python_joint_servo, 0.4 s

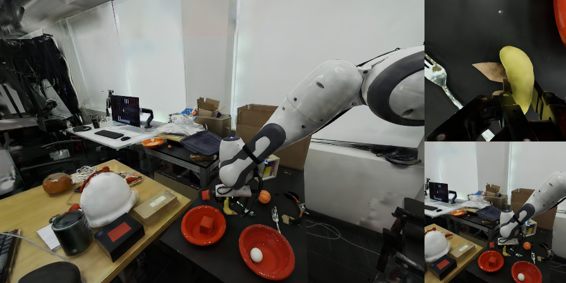R joints 17 74 -10 -74 15 148 41, 688 116 25, 2 -1 -100, 64 77 0, 26. Camera 322 527 563, 70 -61 -36, -66 -76 1
arm.servo_j([0.305, 1.284, -0.169, -1.291, 0.254, 2.583, 0.715])
arm.gripper.move(0.026)

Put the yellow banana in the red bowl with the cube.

arm.servo_j([0.245, 1.111, -0.066, -1.415, 0.243, 2.517, 0.451])
arm.gripper.move(0.000)
